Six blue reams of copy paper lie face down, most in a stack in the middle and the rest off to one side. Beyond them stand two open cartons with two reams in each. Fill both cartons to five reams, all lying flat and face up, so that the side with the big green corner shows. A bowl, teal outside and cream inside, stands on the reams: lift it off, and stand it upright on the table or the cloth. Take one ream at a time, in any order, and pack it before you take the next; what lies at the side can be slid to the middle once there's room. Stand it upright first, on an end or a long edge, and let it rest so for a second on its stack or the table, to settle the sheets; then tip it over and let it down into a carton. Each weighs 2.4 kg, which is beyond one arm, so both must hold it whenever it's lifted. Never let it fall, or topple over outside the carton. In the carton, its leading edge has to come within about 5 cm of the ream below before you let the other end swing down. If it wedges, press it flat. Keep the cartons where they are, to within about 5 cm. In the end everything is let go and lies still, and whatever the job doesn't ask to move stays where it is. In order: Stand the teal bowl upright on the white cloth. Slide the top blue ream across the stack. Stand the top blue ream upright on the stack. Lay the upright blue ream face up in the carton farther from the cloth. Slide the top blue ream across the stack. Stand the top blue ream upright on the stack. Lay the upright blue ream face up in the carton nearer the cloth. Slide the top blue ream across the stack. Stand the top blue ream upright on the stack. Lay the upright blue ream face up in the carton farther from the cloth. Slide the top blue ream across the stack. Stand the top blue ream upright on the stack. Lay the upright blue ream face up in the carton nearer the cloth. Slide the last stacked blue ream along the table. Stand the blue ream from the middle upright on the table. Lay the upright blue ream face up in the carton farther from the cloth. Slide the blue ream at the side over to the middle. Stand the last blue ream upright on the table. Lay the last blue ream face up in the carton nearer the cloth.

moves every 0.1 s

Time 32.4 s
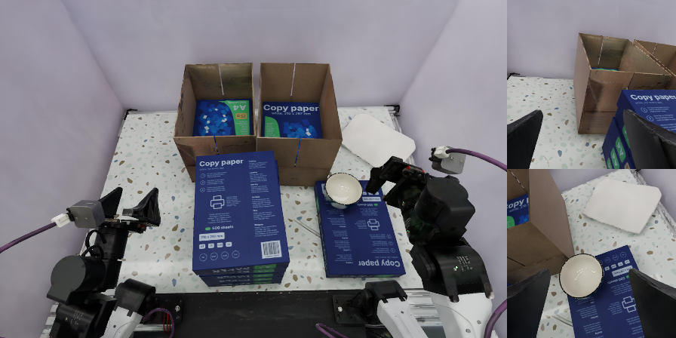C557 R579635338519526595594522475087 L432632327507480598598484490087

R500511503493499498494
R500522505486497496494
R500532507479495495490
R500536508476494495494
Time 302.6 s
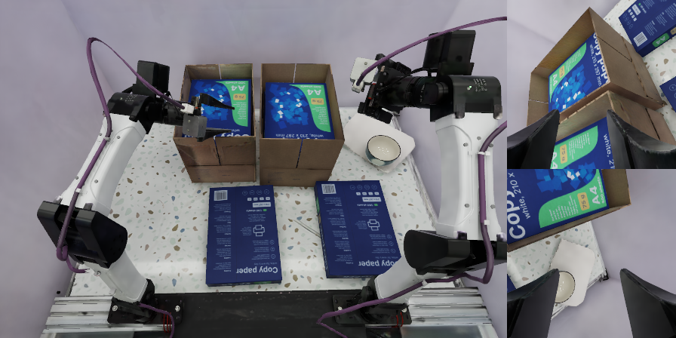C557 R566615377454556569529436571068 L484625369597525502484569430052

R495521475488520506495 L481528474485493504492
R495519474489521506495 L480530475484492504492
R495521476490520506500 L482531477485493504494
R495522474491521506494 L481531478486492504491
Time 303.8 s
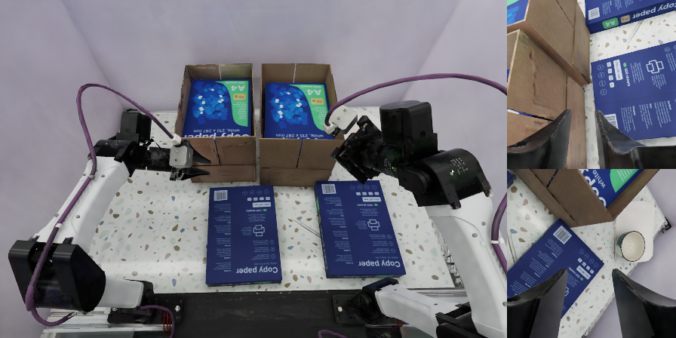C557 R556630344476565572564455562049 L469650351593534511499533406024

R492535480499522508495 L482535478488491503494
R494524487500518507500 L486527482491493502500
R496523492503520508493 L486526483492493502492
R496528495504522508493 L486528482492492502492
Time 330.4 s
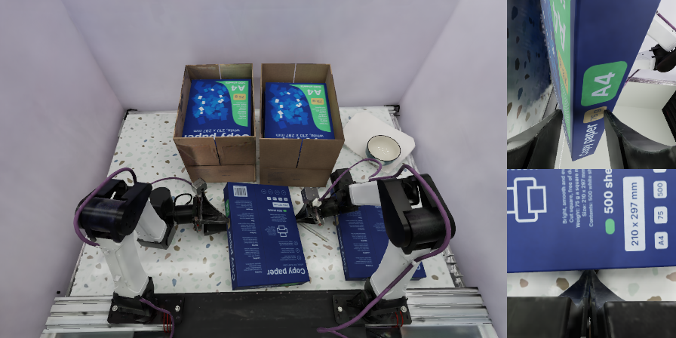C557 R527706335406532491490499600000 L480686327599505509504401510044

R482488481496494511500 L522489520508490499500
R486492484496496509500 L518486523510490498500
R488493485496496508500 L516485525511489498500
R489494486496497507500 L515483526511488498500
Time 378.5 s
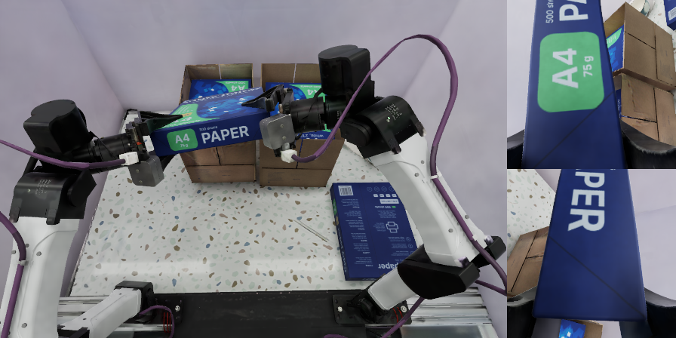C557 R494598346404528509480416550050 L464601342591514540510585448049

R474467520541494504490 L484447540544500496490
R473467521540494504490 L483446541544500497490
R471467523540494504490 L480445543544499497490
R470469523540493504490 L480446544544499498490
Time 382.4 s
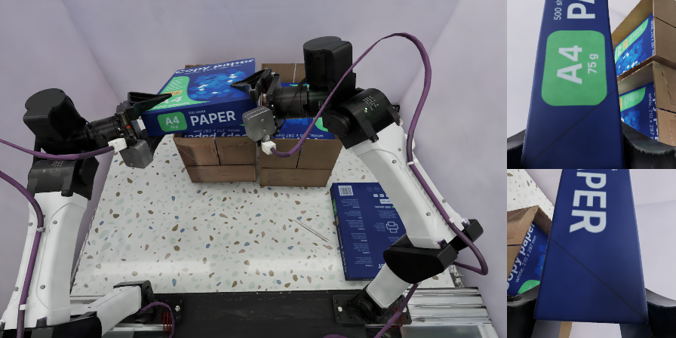C557 R489596357405524517482407533050 L458598354592503540513591462048

R493491494508495502490 L501475501516500500490
R493491494508495502490 L501475501516500500490
R493491494508495502490 L501475501516500500490
R493491494508495502490 L501475501515500500490
R493491494508495502490 L501475501515500500490
R493491494508495502490 L501475501515500500490
R493491494508495502490 L502475501515500500490
R493491494508495502490 L501475501515500500490
R500500500500500500490 L500500500500500500490
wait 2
R500498500 L501497500
R500494501503500501490 L501494500504501500490
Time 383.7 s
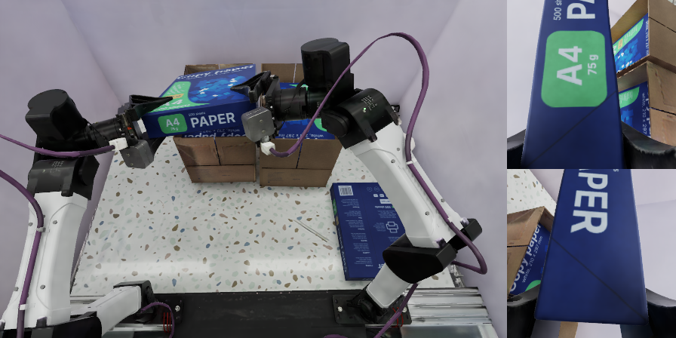C557 R489598356405526516481409537050 L458600354592505540513590458048

R500492501504500502490 L501492500505501500490
R500492501504500502490 L501491500506501500490
R500492501504500502490 L501491500506501500490
R500492501504500502490 L501491500506501500490
R500492501504500502490 L501491500506501500490
R501497507505499502490 L502498506506500500490
R502503513505499502490 L502504512507500500490
R502508519506499502490 L502510518507499500490
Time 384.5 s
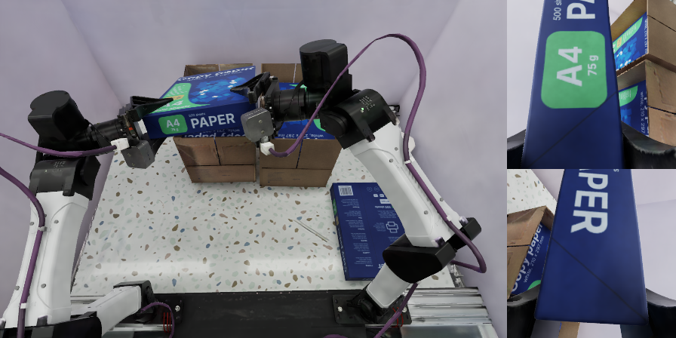C557 R488600357405527516480409537050 L458602355591506540513589457048

R503509523506498502490 L501512522508499500490
R504506525508498503490 L502510523510498500490
R504502526509497504490 L501507523512498500490
R504501527511497505490 L500505523514497500490
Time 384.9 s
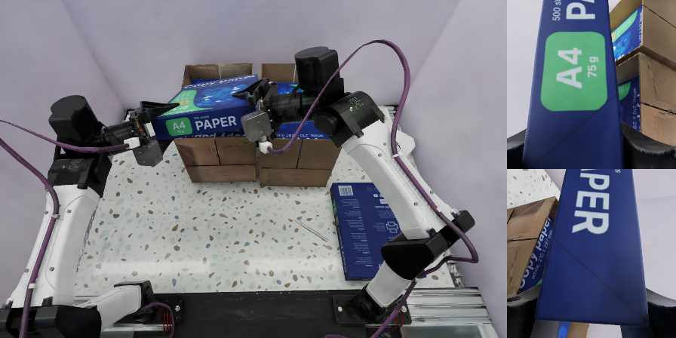C557 R489608362406530516479411540051 L459611361591506540514587454048

R504499527511497505490 L500505523515497500490
R505498527512497506490 L500504523515497500490
R505496527511497506490 L500504523515497501490
R501492524511497507490 L496497520514498501490
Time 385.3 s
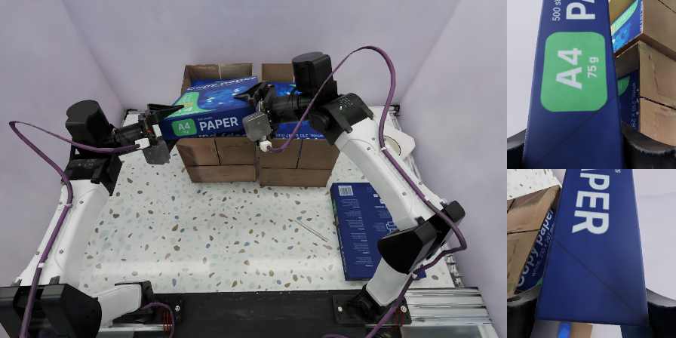C557 R489615368406530515478411539051 L459618366591506541515588454048

R496488522510497507490 L491490517514498501490
R492485519510498507490 L487486513513499501490
R489486518508498507490 L485485510512500501490
R487487517507499507490 L484484509511500501490
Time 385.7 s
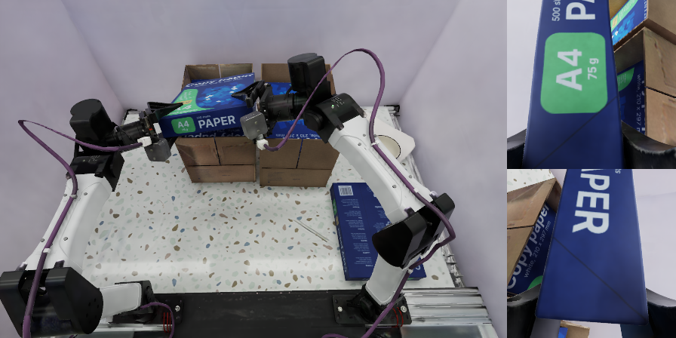C557 R486617373405529515478409536051 L456620371590506543514589457048

R487488517505500507490 L483483508509501501490
R487488517504500507490 L484481507508502501490
R487489518503501507490 L484480507506503500490
R494491522502502508490 L491481509506504501490
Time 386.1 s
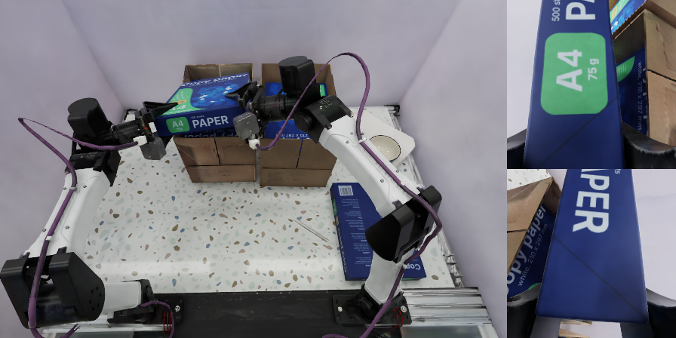C557 R482621376405528515479409536051 L452624374590507543513589457048

R500489525504502510490 L497477510508505502490
R505486528507503511490 L503472511511506503490
R508485531510503512490 L506469512514507504490
R511486533510503513490 L508471512514508503490
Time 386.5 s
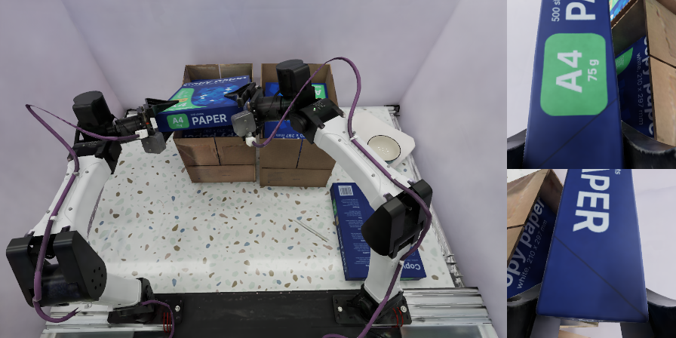C557 R481625381405525517483409537051 L451627380591510540510589456048

R513488534509503513490 L510472511513509503490
R514489534509503513490 L511473510512509502490
R515488535508503513490 L512472508512510502490
R516486535509503513490 L514470506512510502490
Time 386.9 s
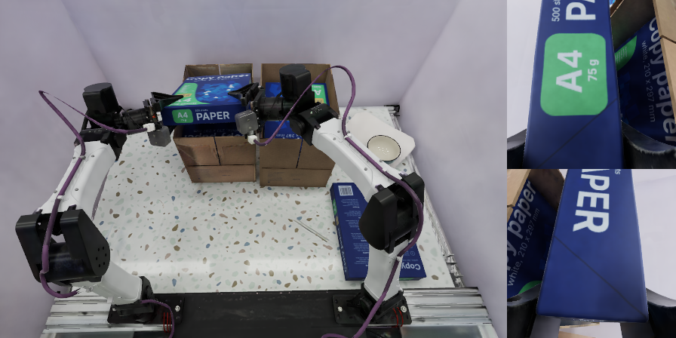C557 R482629388404520520488407535051 L452630388591513539505591458048

R518486535508504513490 L514471505512511501490
R517482533507504511490 L513468503510511500490
R516477530506503510490 L512466500508511498490
R515473529504503509490 L511463498507510496490
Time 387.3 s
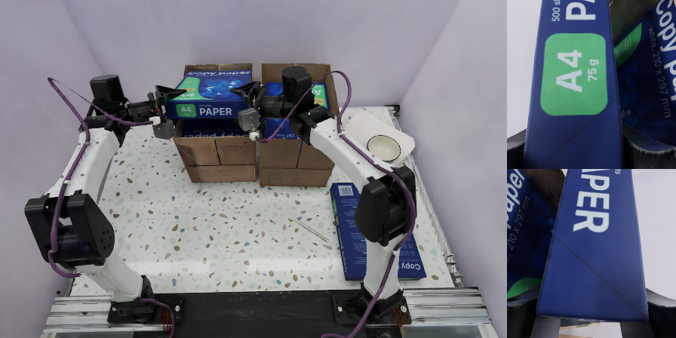C557 R483632395403515521493406534051 L453631395591517538500592460048

R514470528503502508490 L510461497506510495490
R514468528502502507490 L510460496505510495490
R515467528501503507490 L511459497504511494490
R515467528501504506490 L511461498504511494490
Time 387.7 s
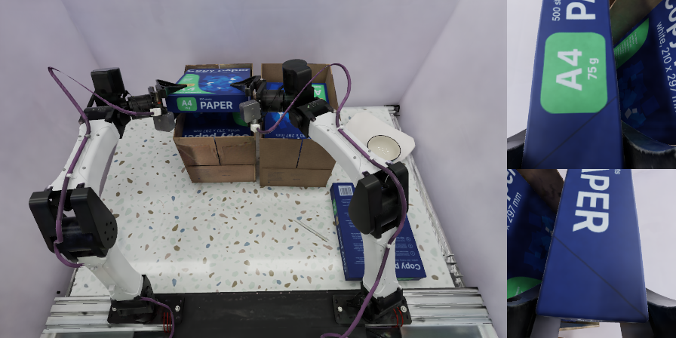C557 R483630398403514519493407537051 L453629398591518538500590457048

R515470531502504506490 L510464501505510494490
R511478525501504505490 L508473501504509495490
R508485520501505504490 L507481501503507496490
R508491517501505504490 L506487501503506497490
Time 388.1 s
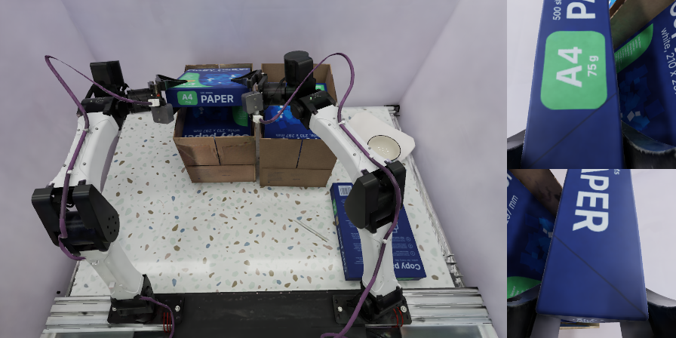C557 R483628399402515516493409541051 L453627399591519536500588453048

R508492517501505504490 L506488501503505497490
R507495515500505503490 L505491502502505497490
R506497513499505503490 L503493503501503498490
R505499511497504502490 L503496504500503498490
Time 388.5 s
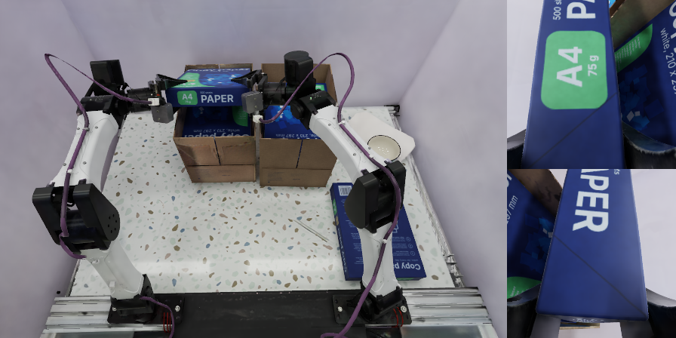C557 R483628400402515516493409542051 L453627399591520536500588452048

R504502510496504502490 L502499504498502499490
R503504508495504501490 L501501505497501499490
R504504508495504501490 L501501505497501499490
R503504508495504501490 L502501505
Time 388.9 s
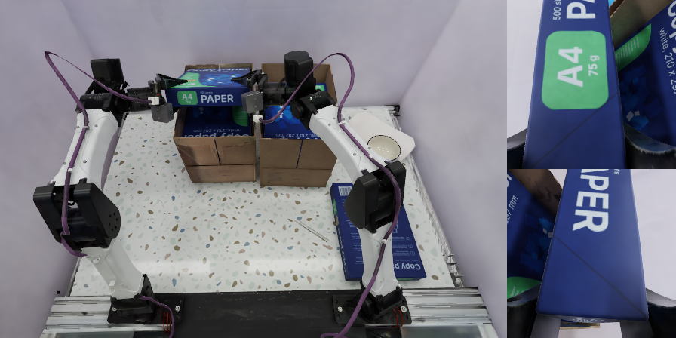C557 R483628400402515516493409542051 L453627399591520535499587451048

R503504508495504501490 L502501505498501498490
R504504508495504501490 L501501505498500498490
R504504508495504501490 L501501505498500498490
R504504508495504501490 L501501505498500498490
R503504508495504501490 L501501505498500498490
R503504508495504501490 L501501505498500498490
R503503508495503501490 L501501505498500498490
R503503508495503501490 L501501505498500498490
R503503507495503501490 L501501505498500498490
